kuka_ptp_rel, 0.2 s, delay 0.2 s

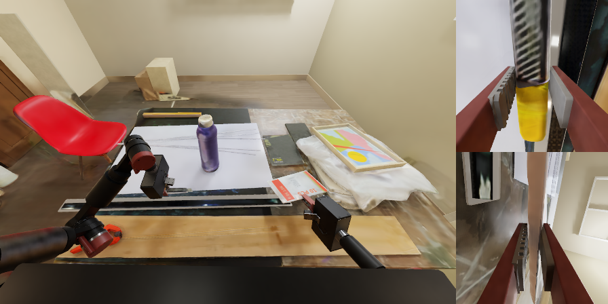R joints 65 -73 -88 -126 23 34 -100, 387 -294 104, 89 20 -40, 38 13 91, 10. L joints -116 -85 132 -110 -23 123 35, 442 271 58, 5 0 -100, -100 -6 -5, 27. Torso joints 492. Base. Head 0 47. Camera 109 0 659, 68 1 -73, 1 -100 0

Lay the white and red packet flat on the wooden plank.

R: PTP_REL {A1 -3.25, A2 -2.12, A3 0.00, A4 -0.90, A5 -2.27, A6 -1.93, A7 0.02}
R: GRIP(5.7)
L: PTP_REL {A1 1.19, A2 -0.60, A3 1.15, A4 -2.09, A5 0.66, A6 1.34, A7 -1.54}
L: GRIP(23.2)
